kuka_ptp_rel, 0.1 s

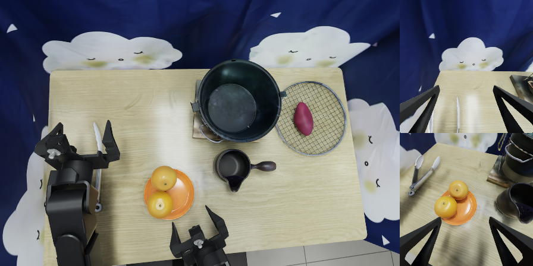R joints 34 -1 36 -121 20 -10 45, 197 -3 120, 70 25 -67, 33 -94 -1, 91. L joints -2 -5 1 114 5 0 -43, 440 219 210, 93 -2 -36, -2 -100 0, 99. Camera 334 26 733, 14 -12 -98, -9 -99 10

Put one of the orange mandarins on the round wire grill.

R: PTP_REL {A1 -0.62, A2 0.90, A3 0.94, A4 0.02, A5 -0.49, A6 -1.39, A7 0.28}
R: GRIP(92.1)
